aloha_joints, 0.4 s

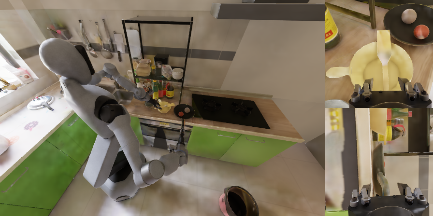R joints -99 33 33 77 -48 27 48, 402 -488 34, 94 34 4, -4 -1 100, 60. L joints 153 80 -102 -98 -123 17 -51, 487 -195 62, 48 -40 -78, -64 -77 0, 56. Camera -219 -652 861, 61 38 -69, 52 -85 0
[2.672, 1.397, -1.777, -1.709, -2.144, 0.296, -0.891, 0.62, -1.736, 0.569, 0.569, 1.341, -0.842, 0.465, 0.843, 0.66]

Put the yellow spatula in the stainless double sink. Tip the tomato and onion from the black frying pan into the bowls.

[2.672, 1.397, -1.776, -1.708, -2.143, 0.296, -0.891, 0.62, -1.735, 0.560, 0.555, 1.340, -0.833, 0.457, 0.852, 0.67]
